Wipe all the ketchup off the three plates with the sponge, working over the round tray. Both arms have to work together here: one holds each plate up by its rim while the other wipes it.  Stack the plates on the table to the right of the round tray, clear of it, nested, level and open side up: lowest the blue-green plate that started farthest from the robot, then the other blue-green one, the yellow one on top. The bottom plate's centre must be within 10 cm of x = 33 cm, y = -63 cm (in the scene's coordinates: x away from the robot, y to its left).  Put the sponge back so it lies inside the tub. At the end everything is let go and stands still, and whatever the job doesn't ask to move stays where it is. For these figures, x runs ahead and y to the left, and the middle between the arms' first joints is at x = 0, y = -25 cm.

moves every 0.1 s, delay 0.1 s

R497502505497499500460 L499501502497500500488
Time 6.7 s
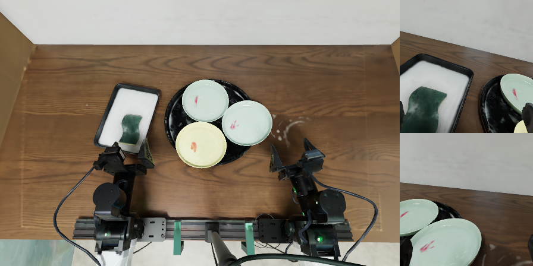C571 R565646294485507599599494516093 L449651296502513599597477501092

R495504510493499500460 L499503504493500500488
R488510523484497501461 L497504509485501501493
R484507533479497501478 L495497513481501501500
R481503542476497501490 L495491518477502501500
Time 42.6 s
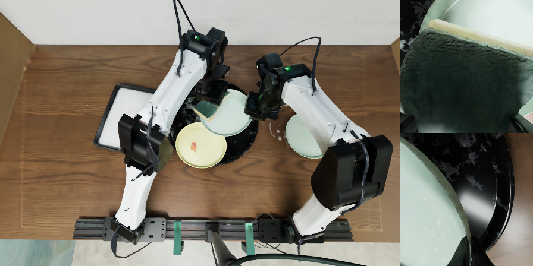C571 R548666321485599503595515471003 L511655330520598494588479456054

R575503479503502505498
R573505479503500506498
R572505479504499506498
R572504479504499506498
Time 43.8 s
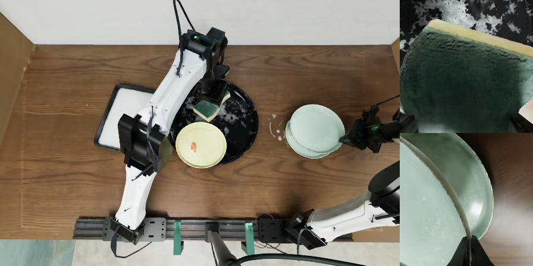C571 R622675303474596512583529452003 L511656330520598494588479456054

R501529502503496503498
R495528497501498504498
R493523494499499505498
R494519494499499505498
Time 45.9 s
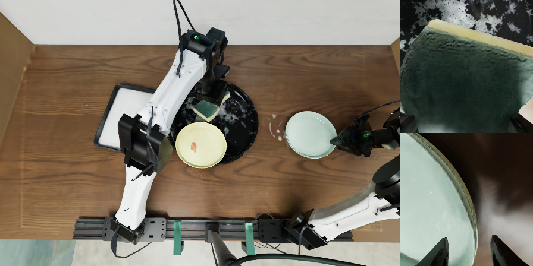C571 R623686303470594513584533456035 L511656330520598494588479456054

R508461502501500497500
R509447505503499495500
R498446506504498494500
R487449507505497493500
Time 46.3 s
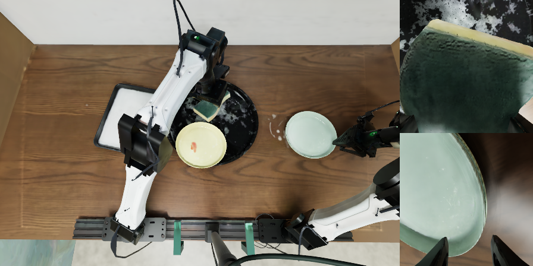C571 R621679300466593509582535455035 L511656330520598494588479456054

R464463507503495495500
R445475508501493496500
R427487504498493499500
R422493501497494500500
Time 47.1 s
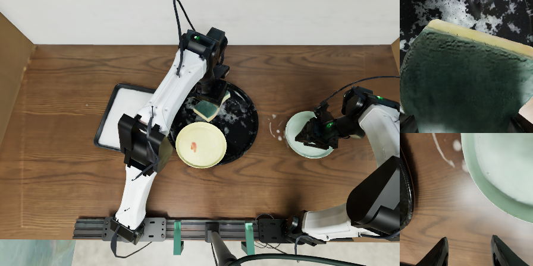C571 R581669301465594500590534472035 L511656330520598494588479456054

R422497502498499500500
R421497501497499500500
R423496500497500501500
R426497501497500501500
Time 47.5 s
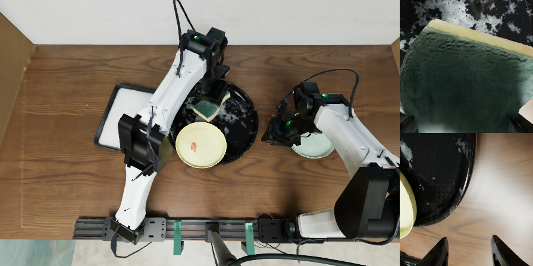C571 R553670301464593493592534481035 L511656330520598494588479456054

R444497503497502501500
R459497506498503500500
R478494510501504500500
R489493511503504499500
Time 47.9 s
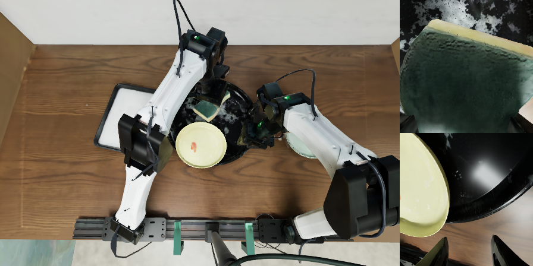C571 R536672299463592486592534482035 L511656330520598494588479456054

R494493510504502499500
R494493510504501499500
R494493510504501500500
R495493510504501500500
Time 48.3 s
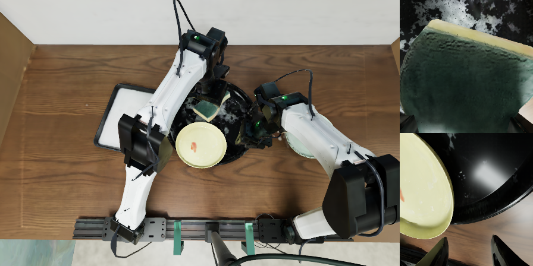C571 R535671299463592487592534479035 L511656330520598494588479456054

R497495507503500499500
R498497504
R500498503
R502500501
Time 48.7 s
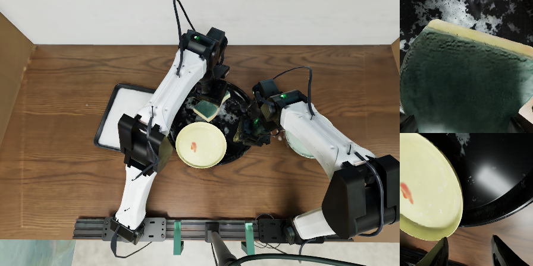C571 R533670301463592489592535480035 L511656330520598494588479456054

R502501500
R502501500
hold
hold
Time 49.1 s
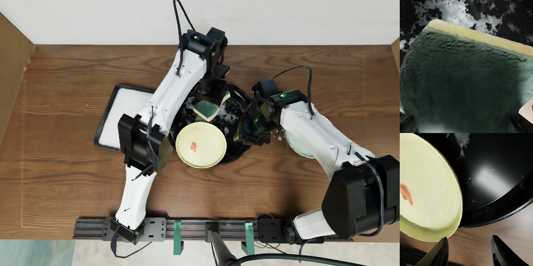C571 R534670302464593490592534480035 L511656330520598494588479456054

hold
hold
R496514500501498501500
R492528500501495502500
R491538495500494502500
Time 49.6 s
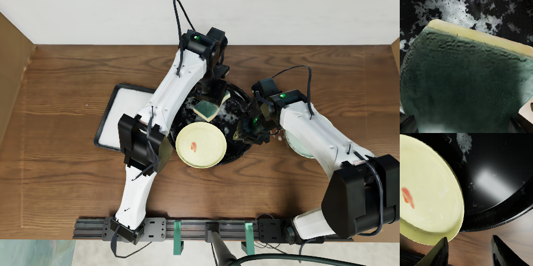C571 R533671304463593493592535482035 L511656330520598494588479456054

R494537487496494501500
R492529487496495501500
R489522489497497501500
R488519488497498501500
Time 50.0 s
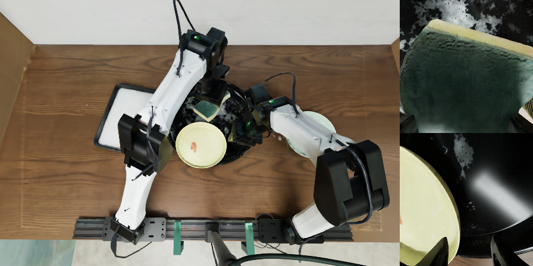C571 R530681305463593492592536486035 L511656330520598494588479456054

R490517487496499501500
R493515488496500500500
R494514489496501500500
R495513489496501500500
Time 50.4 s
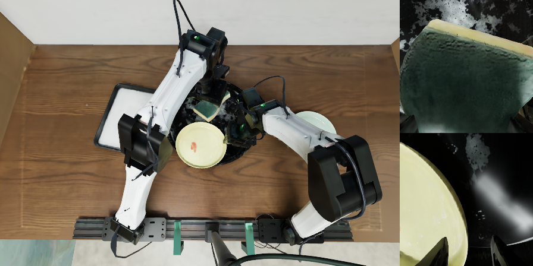C571 R526684304463592492593536489035 L511656330520598494588479456054

R496513489496501500500
R496513489496501500500
R497512489496500500500
R499510488496500500500
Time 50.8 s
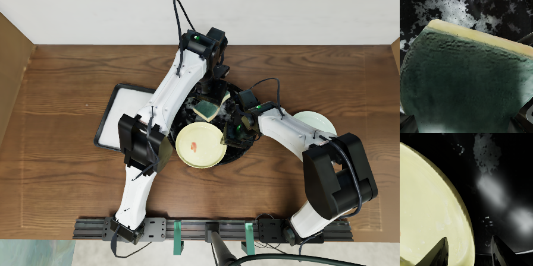C571 R524686304463592492592536488035 L511656330520598494588479456054

R501509489497500500500
R502508490497501500500
R502507490497500500500
R502506490497500500500
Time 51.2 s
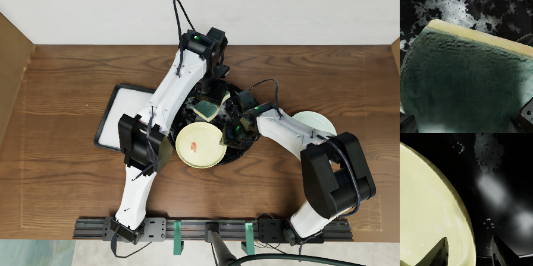C571 R523687304463592492592536488035 L511656330520598494588479456054

R502506490497500500500
R501505492
R500502496
R499500498
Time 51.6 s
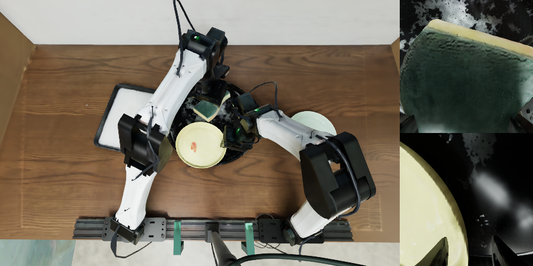C571 R524688302463593490593535487035 L511656330520598494588479456054

hold
hold
hold
hold
hold
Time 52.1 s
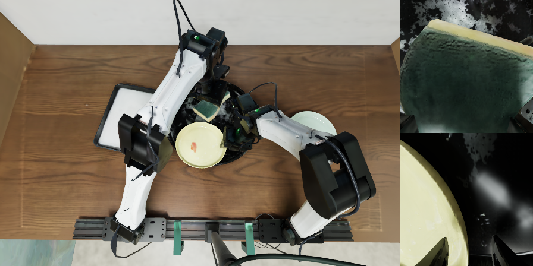C571 R524688301463592489593536487035 L511656330520598494588479456054

R500500500500500500466
R500500500500500500466
R500500500500500500490
hold
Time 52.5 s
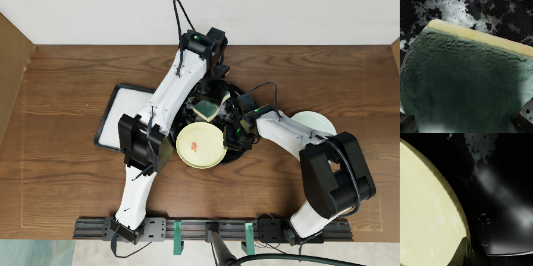C571 R524688301463592489592536487003 L511656330520598494588479456054

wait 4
R500497501
R499495502502500501498
R498486504505500502498
R497478506507500503498
R497466509509500504498
R496456512510500504498
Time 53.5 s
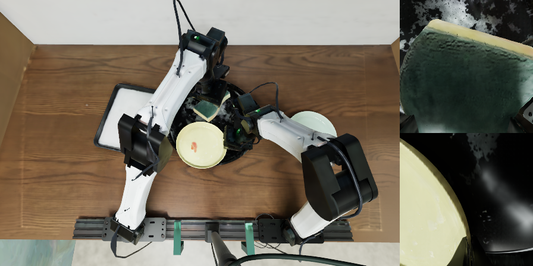C571 R524686302462592491592537488003 L511656330520598494588479456054

R508452527508503496498
R518450546507507489498
R525451563510509483498
R534460567508511480498
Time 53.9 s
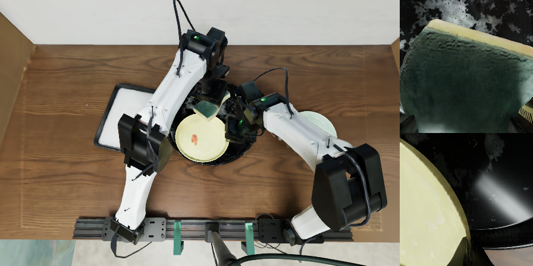C571 R525673307466594494594533487003 L511656330520598494588479456054

R532475552506509481498
R526482541506508485498
R518488524504505490498
R513491517504504494498
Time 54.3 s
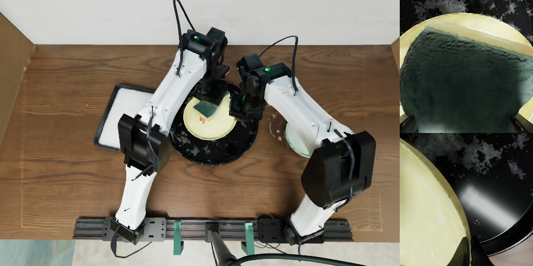C571 R532665321481598499597518481003 L511656330520598494588479456054

R511493512503503496498
R509493510503503497498
R508493510503503498498
R508493509503503498498
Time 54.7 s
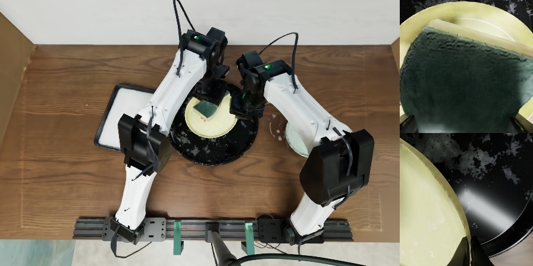C571 R532665322483599500597516481003 L511656330520598494588479456054

R507494507502502499498
R504496504
R501498503
hold
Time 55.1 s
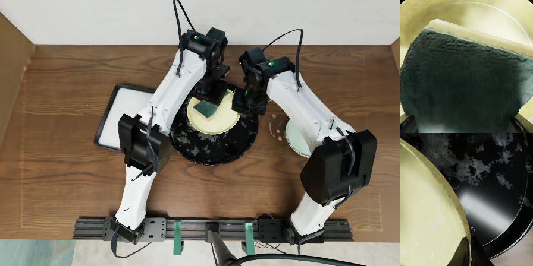C571 R534663324485599503597516479003 L511656330520598494588479456054

hold
hold
hold
hold
hold
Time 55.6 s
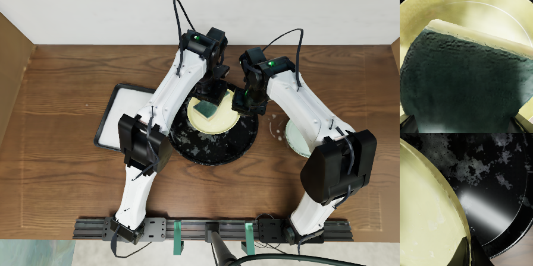C571 R534664324485599502597515479003 L511656330520598494588479456054

hold
L500506500
L501512499501500501490
L501523497
L500528494500501503490
L500520493
L500511494
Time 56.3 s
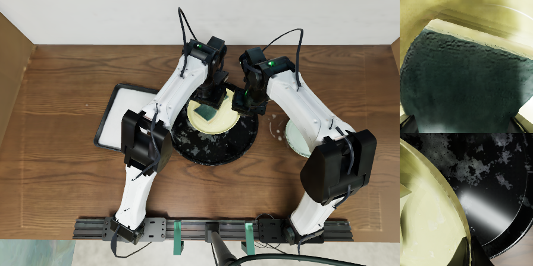C571 R534664324485599502597515479003 L511666331519598493588480456054

L497504495
R499497500 L492502494
R498495500 L494499490501488500490
R497495500 L497497485498477501490
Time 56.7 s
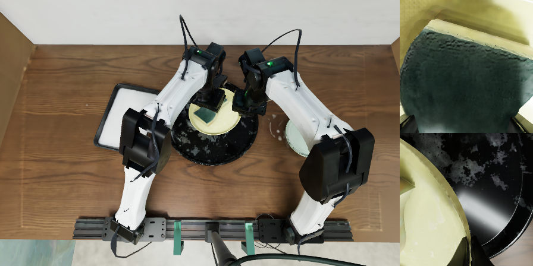C571 R535665324487599501597513479003 L510669331519598495588481457054

R497495500 L503495481498478501490
R497495500 L509494480499485501490
R497495500 L514494489501504501490
R497496500 L517494498501521500490
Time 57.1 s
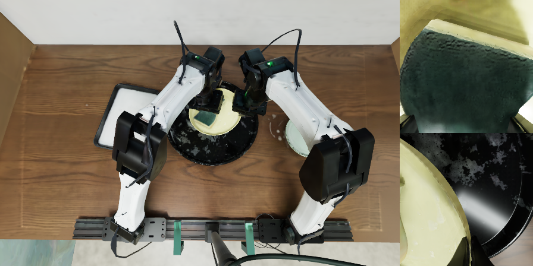C571 R536665324488599501597512479003 L510669329519598498594481472054

R497496500 L513495510502532499490
R499497501 L510501519503539498490
R501498501 L498505515502530498490
L488506512503520498490
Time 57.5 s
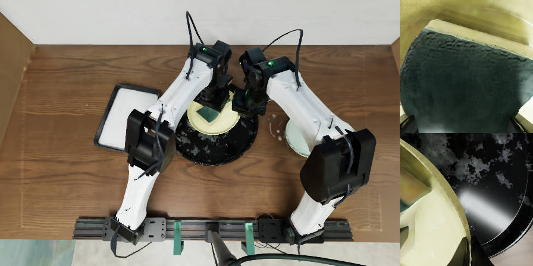C571 R534664324485599501596515478003 L513667331517598493584482448054

L485505499501498499490
L489506488499481500490
L494502479496469501490
R498499499 L497500477494462502490
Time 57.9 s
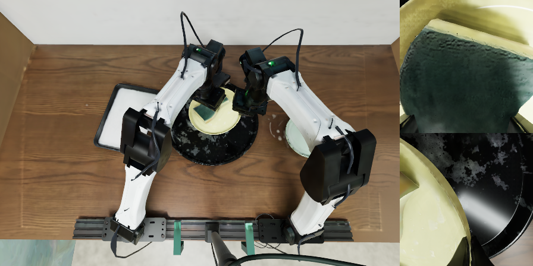C571 R535664324486599502597514479003 L510669332520598496583481448054

R498499499 L504499478495471502490
R498499499 L511497477497481501490
R498499499 L516497486499503501490
R498499499 L517497496500520500490
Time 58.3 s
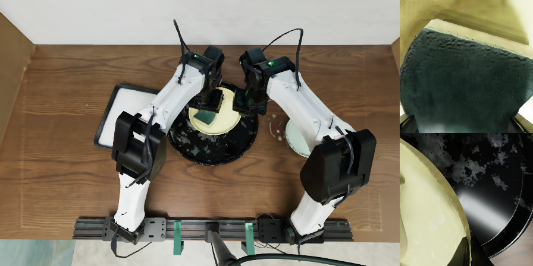C571 R535664324487599502597514479003 L510668329519598499594482472054

R498499499 L514498508501532499490
L511503517502539498490
R501503500 L499506515502530498490
R501503500 L489508511502520498490
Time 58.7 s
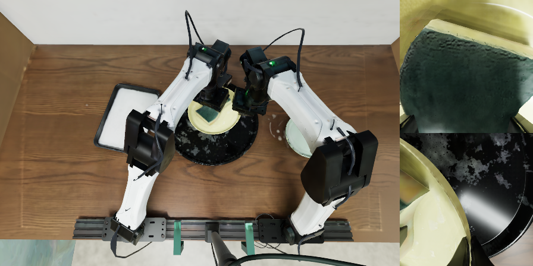C571 R535663324485599502596515478003 L513667331517598494584482448054

R501503500 L487508498500498499490
R501503500 L489508487499481500490
R500503499 L495498483497481502490
R499502499 L497489485495486503490
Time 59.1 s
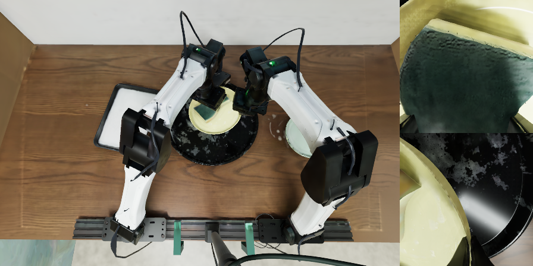C571 R535663324486599503597514479003 L511668333521598497582481447054

R500502499 L500476491497492502490
R500502500 L503464497499495500490
R502503500 L506465503502497498490
R503503501 L505476504501498498490
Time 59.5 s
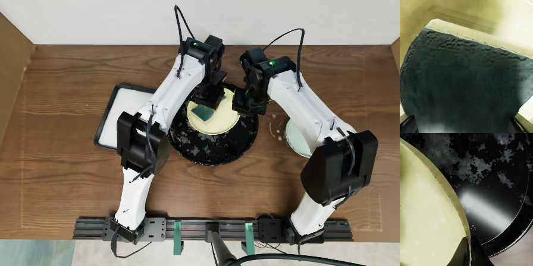C571 R534663324483599502596517479003 L509659330518598494587481455054

R504503501 L504492500
R503503500 L504500500
R503503500 L505502499
R503503500 L505500498
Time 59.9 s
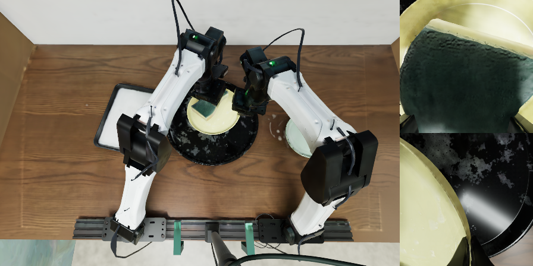C571 R534663324483599502596517479003 L509656331519598495588481456054

R503502500 L504500498
R502502500 L504499498
R501502500 L503499499
R501502500 L503500499
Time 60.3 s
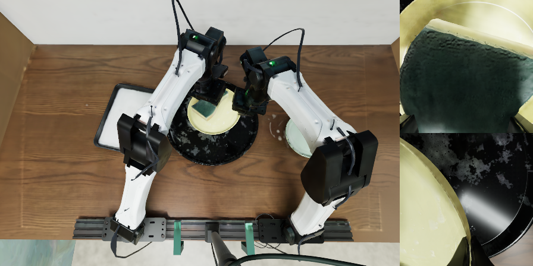C571 R534663324484599502596516479003 L509656330519598494588480456054

R501502500 L502500499
hold
hold
hold
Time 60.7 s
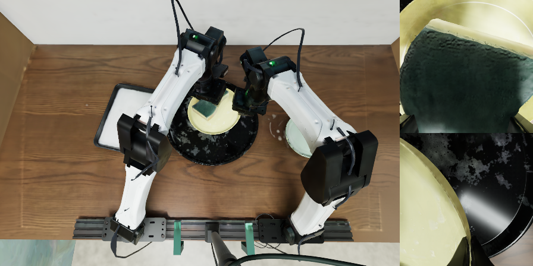C571 R535663324485599502597516479003 L510655330520598494588480457054

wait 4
R507502498500501500498 L493502499500500501490
R515502496 L486504499500499501490
R537503490500504501498 L465508499500497503490
R555500486502505503498 L447504499502496504490
R570495483504506504498 L427497502505494505490
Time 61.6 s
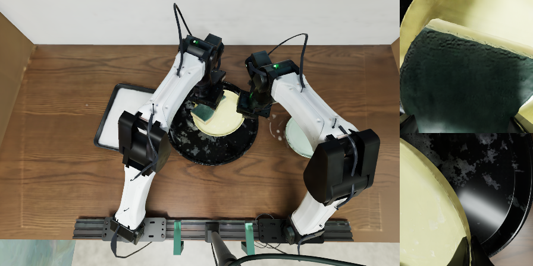C571 R542667322486599500596514474003 L506662329517598490589480459054

R573491482506505505498 L417493504508494505490
R572493480506503506498 L414496502507496507490
R571496480505502507498 L414501500506497508490
R570497480505501507498 L415505499505497509490
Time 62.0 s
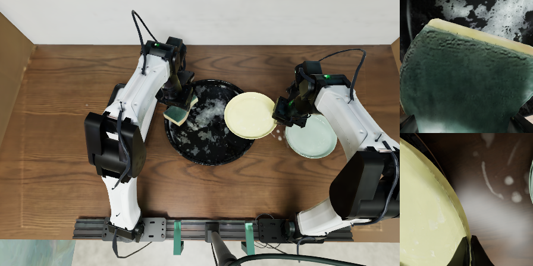C571 R569668317484599504591517462003 L481665330514599493593485468054

R569497480506500507498 L415505498505497509490
R567497480506500507498 L417504498505498509490
R567497480506499507498 L417504498505498509490
R566500481506499507498 L429508497504499508490
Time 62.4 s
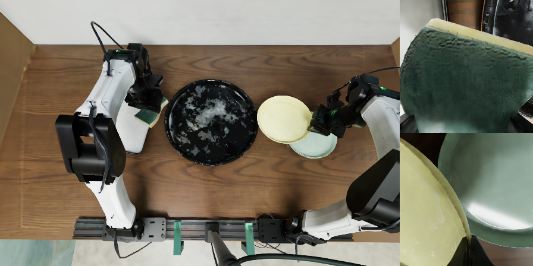C571 R596669311480598509586522454003 L455670331508600495596491475054

R568501485506500507498 L440512496504500508490
R555506491507499505498 L460520495503502506490
R543512495507498504498 L474526494501502505490
R520520500506496504498 L485529493500502504490
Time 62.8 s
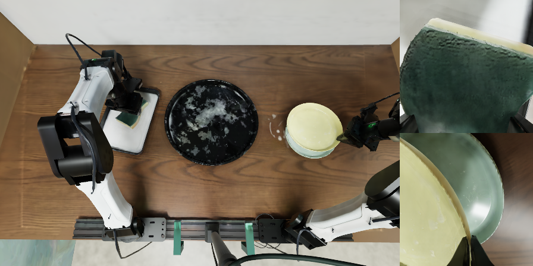C571 R619673303476596511581526448003 L439677332503600500597497478054

R508526505506496503498 L489532492499501503490
R499523505505496502498 L490532491497501502490
R493522500503497504498 L491530490496500502490
R492517498502498505498 L491522491497500502490
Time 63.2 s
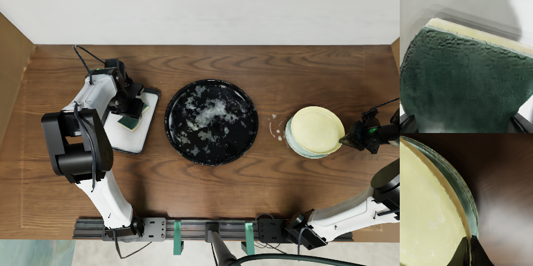C571 R625681304477596514583527451003 L438686332502600501597498476054

R492512499502499504498 L491515492498500502490
R493506499502499504498 L491509493
R494504499501499504498 L490507493
R494503499501499504498 L491506493
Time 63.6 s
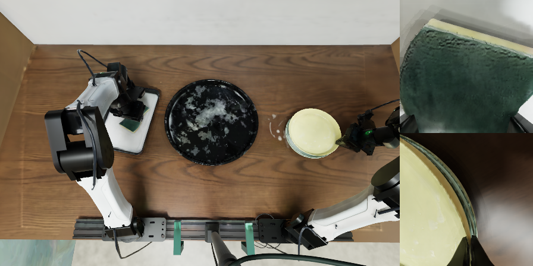C571 R624684304476596514583528452003 L438689331503600501597498476054

R494503499501500503498 L491506493
R495502499501500503498 L491506493
R495501499501500503498 L491506493
R495501499501500503498 L492505494
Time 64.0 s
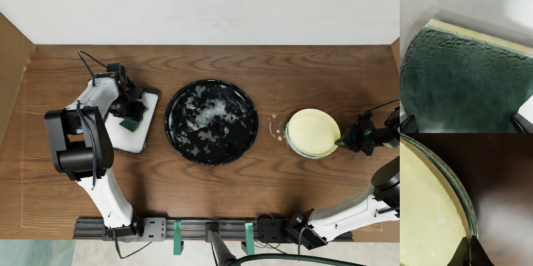C571 R624685304475596514583529452003 L437690331502600500597498476054

R496501499 L495503497
R498500499 L497502498
L498501498
L498501498
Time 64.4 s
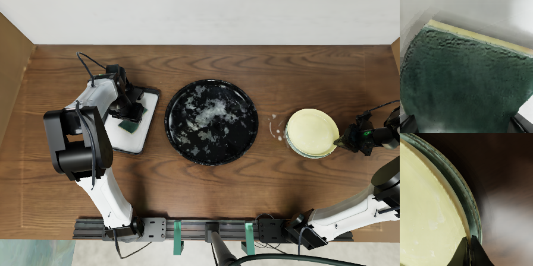C571 R623685304473595515582531452003 L436690330502600500597498476054

L498501498
L498501498
L499500499
L499500499
R501498500500500500529 L499500499500500501527
R501495500500500500529 L499500499500500501527
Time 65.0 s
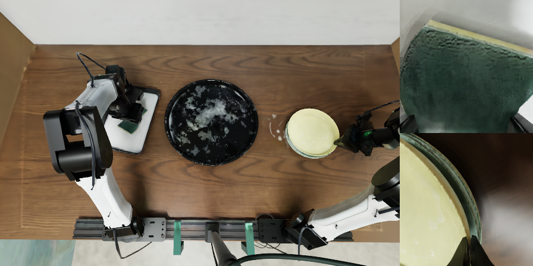C571 R623685304473595516582532453009 L436691330502600500597498476056

R503491499500500499517 L499494499500500500522
R505486499 L502487503
R508472500 L503471505
R512459502502500496500 L504456508503500499500
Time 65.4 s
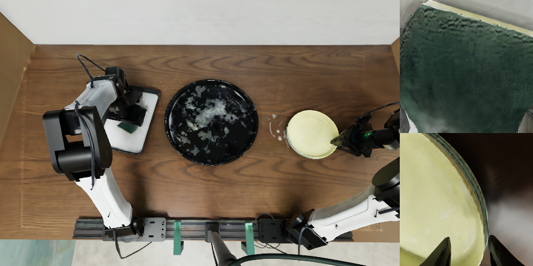C571 R621684302469594513581533452031 L435691327500600495597499476080

R516446505504499494500 L502439516507500499500
R518438505505499493500 L502428521510500500500
R518437506506499492500 L502425521512500500500
R517440505506499492500 L502428520512500500500
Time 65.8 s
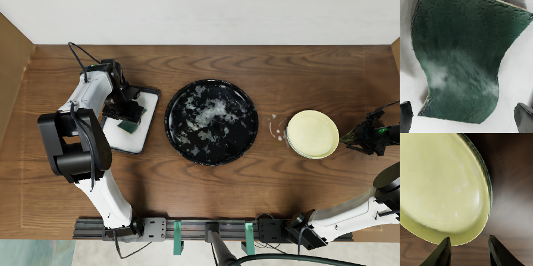C571 R623671301467594511580534451031 L435679326500599490597497477080

R513453504505499493500 L503442516511500500500
R511463503505499493500 L503454515510500500500
R508475503504499494500 L503466512509500499500
R507480503503500494500 L504472511509500499500
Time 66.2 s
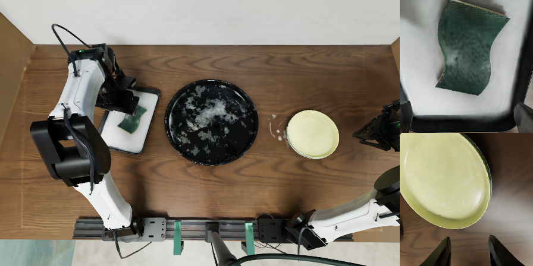C571 R626660301468594513581534452031 L435667328500600492597498477080

R506483503503500494500 L504476509508500499500
R506484502503500494500 L503476509508500499500
R505485502503500494500 L504476509508500499500
R505485502503500494500 L503476509508500499500
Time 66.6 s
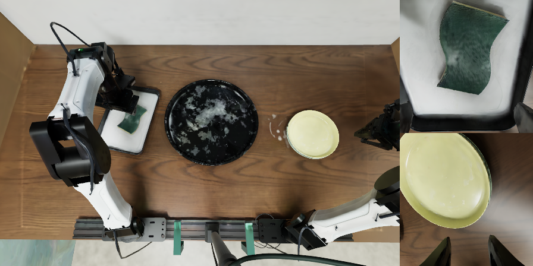C571 R626659301469594513581534452031 L435666328500600493597498477080

R505486502502500495500 L503479508507500499500
R504491501501500496500 L504486505505500499500
R502497499 L504495502
R501501498 L504500501
